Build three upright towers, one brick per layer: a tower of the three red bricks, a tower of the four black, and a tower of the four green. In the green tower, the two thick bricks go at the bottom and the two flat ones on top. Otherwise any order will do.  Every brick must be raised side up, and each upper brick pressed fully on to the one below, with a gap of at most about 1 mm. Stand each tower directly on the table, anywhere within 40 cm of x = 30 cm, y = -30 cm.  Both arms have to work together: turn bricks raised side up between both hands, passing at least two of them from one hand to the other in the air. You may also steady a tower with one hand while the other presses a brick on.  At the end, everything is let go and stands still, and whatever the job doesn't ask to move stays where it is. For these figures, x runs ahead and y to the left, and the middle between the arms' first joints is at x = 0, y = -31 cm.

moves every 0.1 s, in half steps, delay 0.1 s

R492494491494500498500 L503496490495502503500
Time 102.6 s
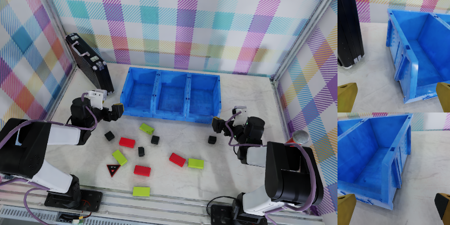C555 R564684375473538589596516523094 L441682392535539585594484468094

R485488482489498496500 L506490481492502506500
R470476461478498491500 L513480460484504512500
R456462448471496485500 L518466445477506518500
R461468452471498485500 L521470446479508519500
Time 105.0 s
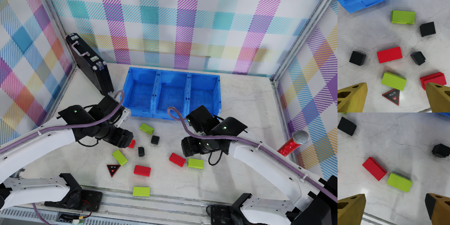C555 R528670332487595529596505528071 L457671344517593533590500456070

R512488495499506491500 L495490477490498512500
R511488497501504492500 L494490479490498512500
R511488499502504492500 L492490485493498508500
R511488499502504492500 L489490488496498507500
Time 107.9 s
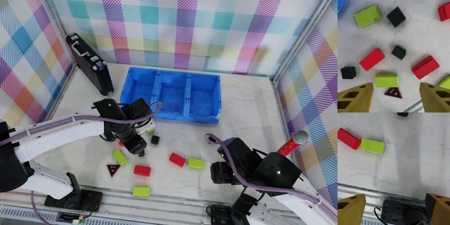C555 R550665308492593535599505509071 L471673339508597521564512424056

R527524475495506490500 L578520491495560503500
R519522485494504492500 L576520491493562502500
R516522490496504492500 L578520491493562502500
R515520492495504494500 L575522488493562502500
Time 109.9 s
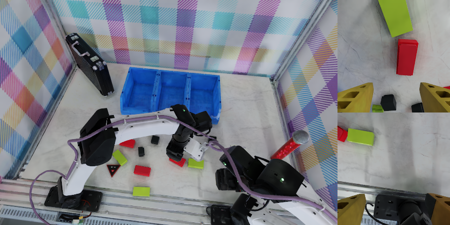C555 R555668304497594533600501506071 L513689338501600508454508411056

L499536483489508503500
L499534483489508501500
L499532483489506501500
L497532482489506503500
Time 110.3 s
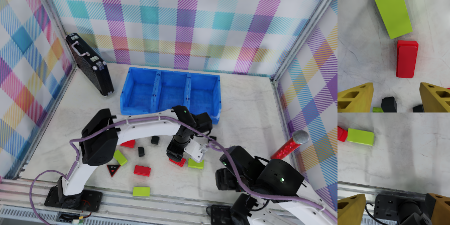C555 R555668304497594533600501506071 L513691338501600508453507412056

L497528482489506503500
L495528482489506503500
L497528482489506503500
L497528482489506503500
L497524484491504503500
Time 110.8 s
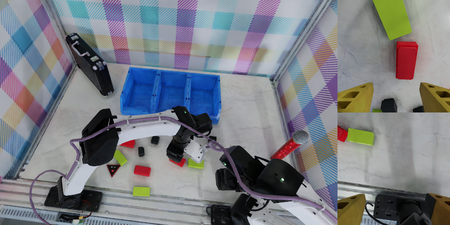C555 R555668304497594533600501506071 L513692338501600506452506413056

L495516488493504502500
L498506493
hold
hold
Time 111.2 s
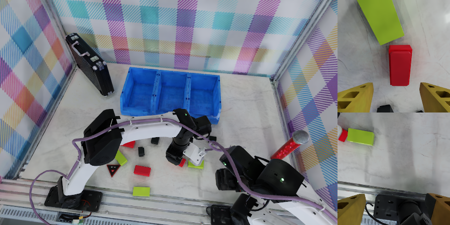C555 R555668304497594533600501506071 L512695336500600503450502413056

hold
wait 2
L498508499
L499516497
L499530496498498499500
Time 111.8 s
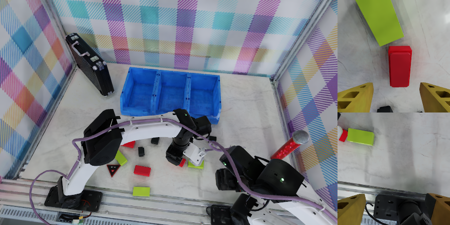C555 R555668304497594533600501506071 L512696336500600502450502414056

L503532497
L505534497
L505532497
L507526498
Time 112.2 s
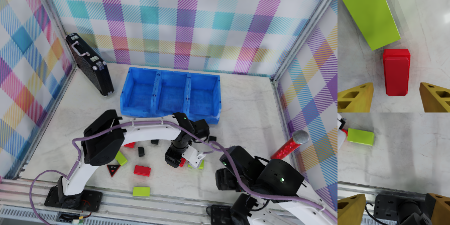C555 R555668304497594533600501506071 L511700335500600502450501414056

L506522500
L506522500
L503524499
L501528498
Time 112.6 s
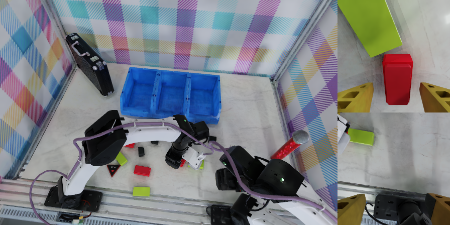C555 R555668304497594533600501506071 L512702335501600502449502414056

L501528498
L503520499
L502514501
L502508501
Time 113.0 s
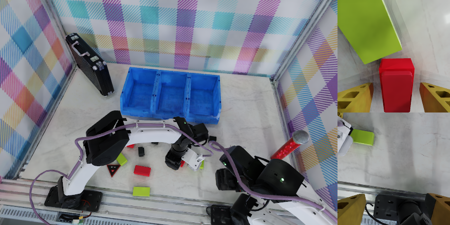C555 R555668304497594533600501506071 L512705335500600502449502414056

L500508500
L500508500
L498508499
L498506499
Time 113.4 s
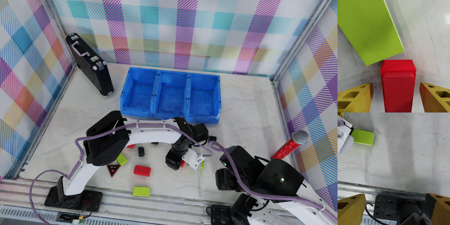C555 R555668304497594533600501506071 L512706335501600502449502414056

L500504500
hold
hold
hold
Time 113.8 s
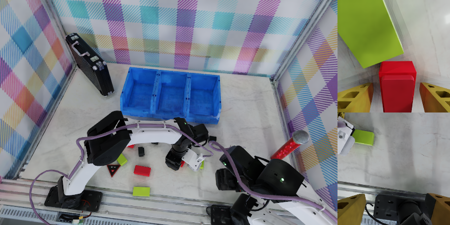C555 R555668304497594533600501506071 L512706335500600502450501414056

hold
hold
L500498500500500500479
L500498500500500500479
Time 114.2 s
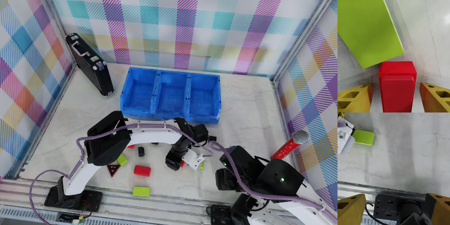C555 R555668304497594533600501506071 L512707335500600502450501413051

L502498501500500500489
hold
hold
hold
L500498500500500500489
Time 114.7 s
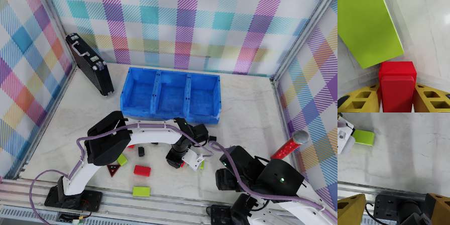C555 R555668304497594533600501506071 L512707335500600501450501413035

L502496501500500500489
L500498500500500500493
L500498500500500500494
L500498500500500500494
L500498500500500500504
hold
L504484501
L508472502501500496500
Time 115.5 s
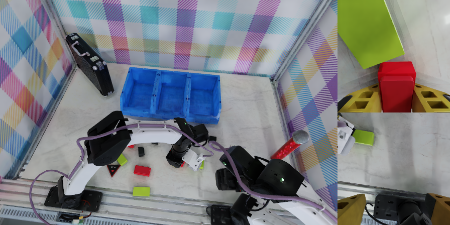C555 R555668304497594533600501506071 L512706335500600502450501413031

R511500506496502499500 L499448497
R522502511494504500500 L486430491501496498500
R519510527487504500500 L457426478501488498500
R502520540484496505500 L438420470502482494500
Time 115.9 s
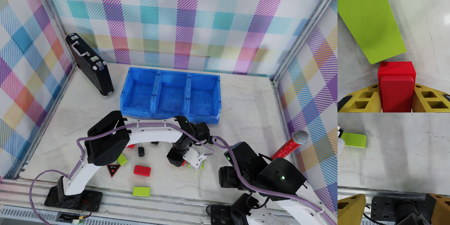C555 R558669305501595532600499500071 L513704335500600501451501413031

R484526551483490507500 L426424464502480492500
R457532564484488510516 L420442460502478494500
R438534568488490511516 L418462459502476494500
R426536573490496512509 L417474459502474494500
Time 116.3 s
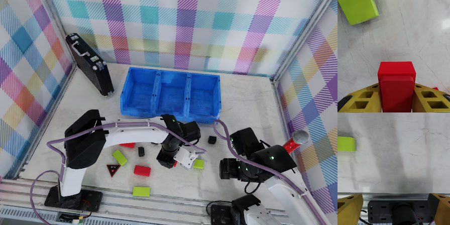C555 R561673311504598520600496495082 L501695329500600502460502408031

R435526559494500513500 L442476471504478493500
R429524557496506513500 L450478478506478487500
R421520557498510514500 L447484481506478487500
R408522563493512515500 L426492474506476489500
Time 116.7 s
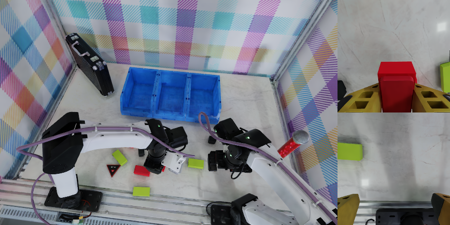C555 R554680318505599510600495497086 L490693323499600501470501405031

R424510555500512515500 L452488485506482489500
R421506550500514515500 L469496499506486487500
R420506542500512515500 L482506509506488487500
R414510538494512513500 L475514511505490491500
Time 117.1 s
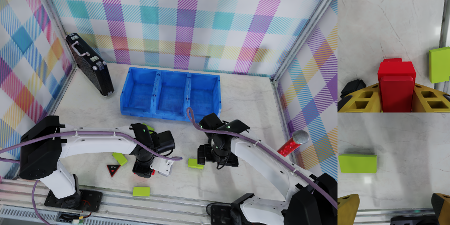C555 R545684324505600505600495493086 L481694320500600501478501403031

R420512533494512513500 L480510510506492489500
R440502525498510514500 L491500516506494487500
R448506519498508512500 L496498518506494487500
R453510515498506512500 L500498519506496489500
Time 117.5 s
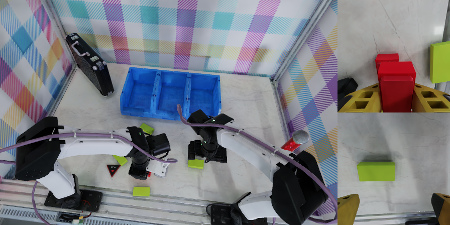C555 R538686328504600502599496490086 L478697319499600501480501402031

R454514513497504510500 L498500518506496489500
R456512513499504510500 L497502516505498491500
R457510511499504510500 L495502515505498491500
R459508510499504510500 L496500513504498493500
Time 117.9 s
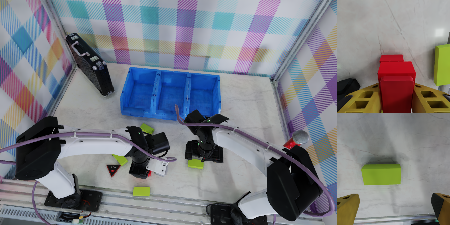C555 R536689328504600500599496488086 L478697321501600502481502402031

R463510509499502510500 L496498513504500493500
R468512509499502508500 L496498511504500493500
R471512505499502508500 L496498511504500493500
R474510502498502508500 L497498510504500493500
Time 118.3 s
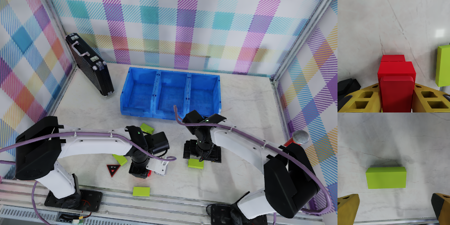C555 R534690330503600501599498487086 L478698321501600502482502402031

R477508499496500507500 L495498509504500493500
R478508497496500505500 L497494510504500495500
R478508495494500505500 L502492507504502495500
R478508495494500505500 L505494506
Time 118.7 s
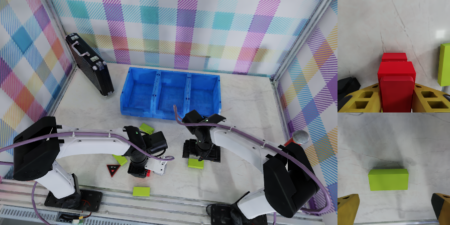C555 R534691330502600502599498487086 L477698322502600503482503402031

R482506496496500505500 L501498503
R485500501
R491498503
R495496503
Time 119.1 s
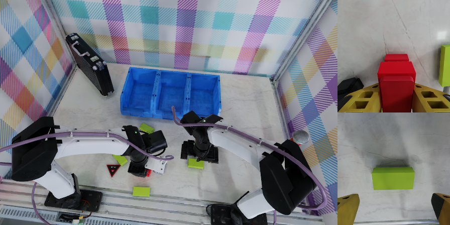C555 R532692329500600499599500487086 L478697322504600503482504402031

R497496503
R499498504
R499496504
R499498504
hold
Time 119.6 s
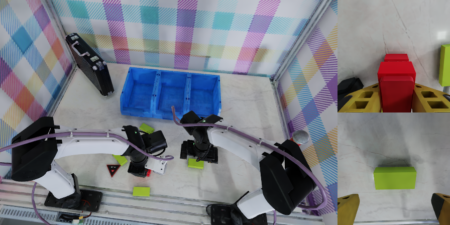C555 R531692329500600499599500487086 L477698322504600503482504402031

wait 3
R500510500 L496506501499498504500
R501518498 L493514502498498506500
R501534498 L493514502498498506500
R504544495 L493514502498498506500
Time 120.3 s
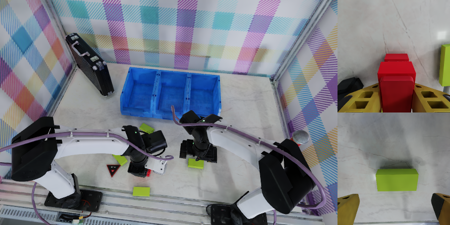C555 R530692331499600500599501487086 L477698322504600503482504402031

R508550488 L496512501
R509546486 L496512499
R508532488 L496512499
R507530490 L496510499
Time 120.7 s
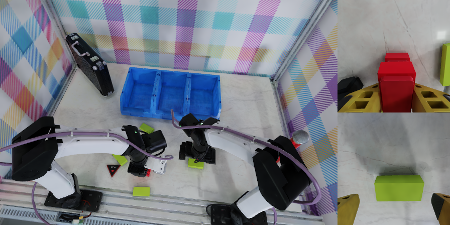C555 R530697331499600501599501487086 L477698322503600503482503402031

R510530488 L498508499
R511534487
R511534485495498494500
R511534485
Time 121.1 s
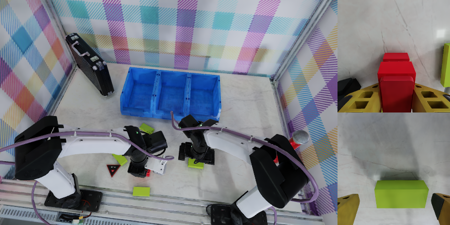C555 R530700331498600501599502487086 L476699322501600502482502402031

R511526485
R514522483
R513516485
R516516484
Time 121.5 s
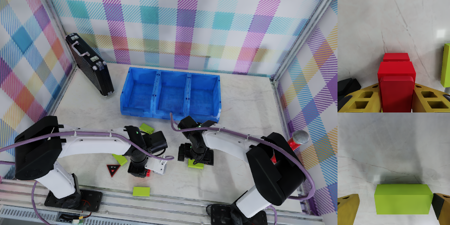C555 R529701331498600501599502487086 L477699322502600502482502402031

R516516484
R516516482
R513512485
R509506492
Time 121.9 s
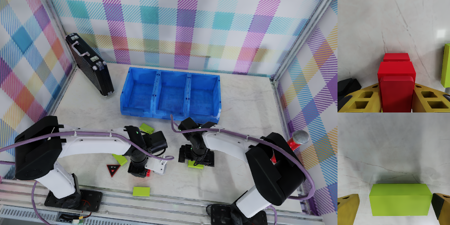C555 R531703330499600500599501487086 L477699322502600502482503402031

R504502499
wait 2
L496506499499500504500
L494512498496500505500
L494514498496502505500
L494514498496502505500
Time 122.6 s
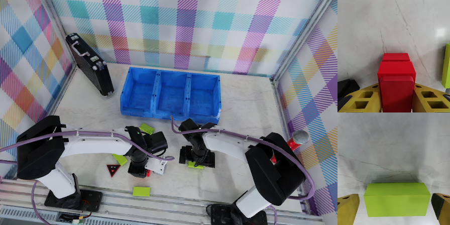C555 R531703329500600499599500487086 L476700322500600502482502402031

L495514496496502507500
L493520496495502509500
L491520495495502509500
L493514496496502507500
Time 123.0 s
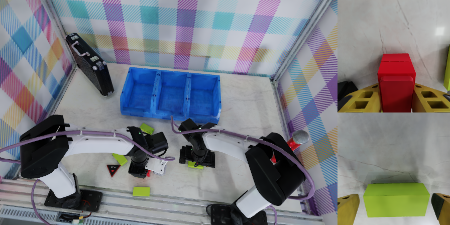C555 R531703329500600500599500487086 L476702322498600501482501402031

L493512496496502505500
L493512496496502505500
L493512496496502505500
L493512496496502505500
L493512496496502505500
L493512496496502505500
L493512496496502505500
L493512496496502505500
L493512496496502505500
L493512496496502505500
L493512496496502505500
L493512496496502505500
R500500500499500502481 L495508496497502503514
R500500500499500502481 L495504496497502501506
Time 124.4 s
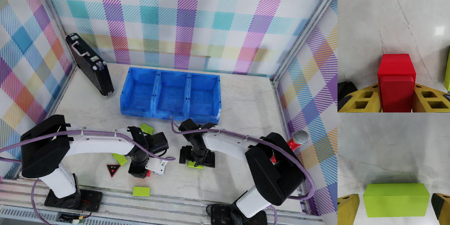C555 R531703329500600500599500488082 L476702322498600501482501402033

R500500500500500500478 L499496497500502500519
R500500500499502502488 L504484501502502494513
R500498500501502503493 L510472503502502492509
R498498499501502503494 L513462504503502490500
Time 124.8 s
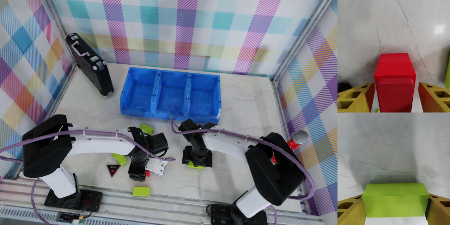C555 R531703329501600499599499488063 L475703322496600500482500402053

R497486503501502503494 L515440505503502490500
R494474506503502503504 L517418505503502490500
R491450510504500508500 L515406507502500486500
R488424511503500509500 L505408504500498485500
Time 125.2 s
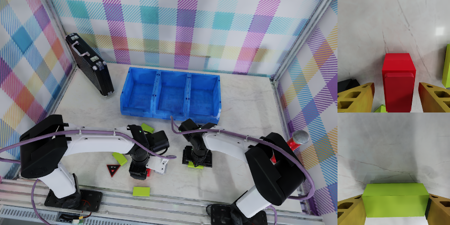C555 R531703329501600499599499488063 L477698323500600502483502402053

R480412517501500523500 L495424503495496475500
R472412516499500537500 L495434503494492467500
R470428509493500548500 L501444504491492455500
R465438506489496553500 L506454500489492448500
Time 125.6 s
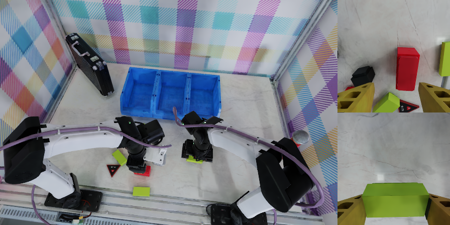C555 R529695332491600501599509487063 L476689326510599503489504401053

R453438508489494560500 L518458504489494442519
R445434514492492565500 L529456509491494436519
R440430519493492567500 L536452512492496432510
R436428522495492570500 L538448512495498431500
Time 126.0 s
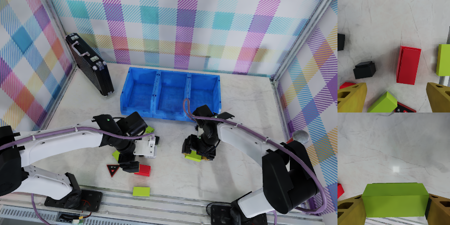C555 R527691333469595495594530484063 L474687328530595500500500400071

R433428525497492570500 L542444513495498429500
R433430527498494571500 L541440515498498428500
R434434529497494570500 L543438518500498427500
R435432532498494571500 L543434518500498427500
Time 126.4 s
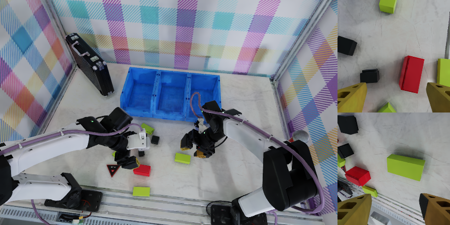C555 R522685335444582490583554482057 L474685331553585500508495400071

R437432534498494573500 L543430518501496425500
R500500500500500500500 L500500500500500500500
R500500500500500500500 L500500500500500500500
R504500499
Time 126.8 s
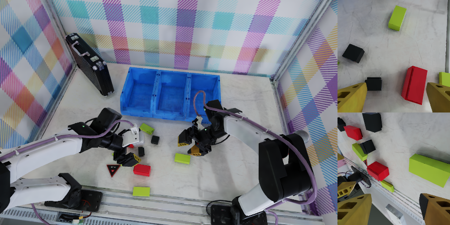C555 R518683337431571488572566480057 L475685333566575502514491401071

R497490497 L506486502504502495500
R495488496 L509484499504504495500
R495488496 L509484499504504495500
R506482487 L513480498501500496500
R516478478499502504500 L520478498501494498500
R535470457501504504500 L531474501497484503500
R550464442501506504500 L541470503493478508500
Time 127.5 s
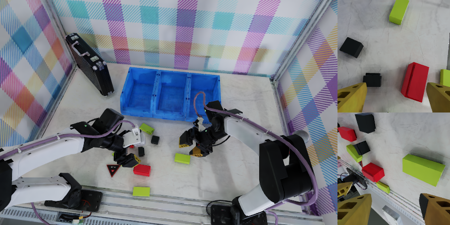C555 R520684336433573488574565480057 L474686333563578503517490402071

R553462439501506504500 L546464508493474508500
R555468433 L544470512491468510515
R555474427497502503500 L541478511490466512515
R559478420495502503500 L541482509489464513508
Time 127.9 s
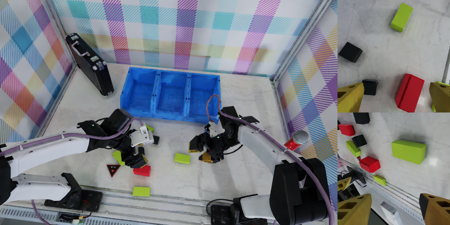C555 R529680328432573493572565478057 L481684332558581506528487405082

R558476418497502503500 L545480510489462513500
R558478416497500503500 L547478511489460515500
R551482418496500505500 L545480510489462513500
R541484425494496505500 L548482509487458515500
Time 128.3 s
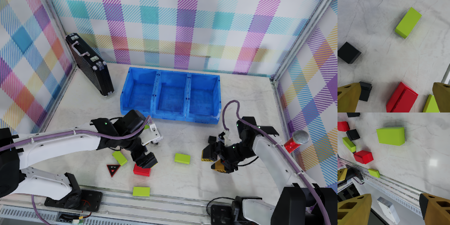C555 R539678319432573498571565474057 L487683333549587509544485411086

R528484433494494505500 L551484506486454519500
R512484449494492505500 L557484506485452520500
R501486463496492505500 L558486504484448522500
R495488471496494505500 L553488504484446524500
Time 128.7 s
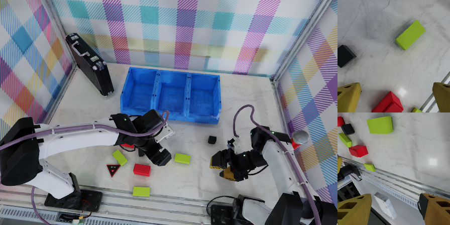C555 R545677313432573498571565474057 L497682333538592511561483423086

R495490477497498503500 L550492501481446526500
R495490482 L546494500481446527500
R495488484495500503500 L544496495483448528500
R496490486494500505500 L540498492482448530500
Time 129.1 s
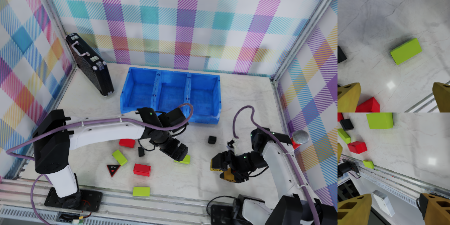C555 R545677311432573497571566476057 L508682335525596510580485442086

R496494492 L539500489482448530500
R499494497 L533506489481450532500
R497496501 L523512486482454530500
R497496503 L505512483485466527500
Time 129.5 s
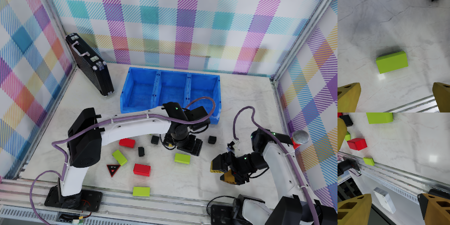C555 R544676310431572495571566474057 L519682336514599506593489464086

R499498504 L493514481488476524500
R499498504 L489514482492484518500
R499498504 L493516483493488515500
R499498504 L495518484496492511500
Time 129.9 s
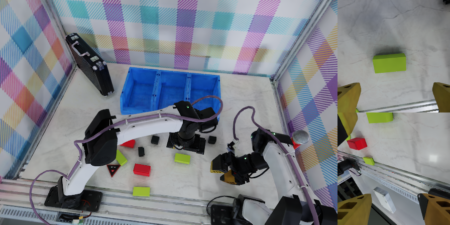C555 R544676310431572495571566474057 L520685336506600502597495477086

R499498504 L499514483497494510500
R499498504 L500512485498498508500
L500514485498500506500
L500514487
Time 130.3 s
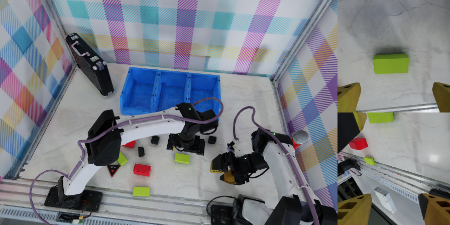C555 R544676310431572495570566474057 L520688336503600501598497480086

L500510487
L500510487
L500510487
L500510487
L500510487
L500510487
L499510491
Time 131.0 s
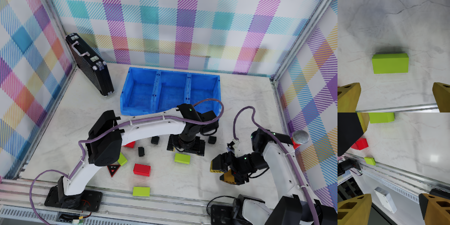C555 R544676310430572495570566474057 L520688335503600501598498480086

L497506497
L497502501
hold
hold
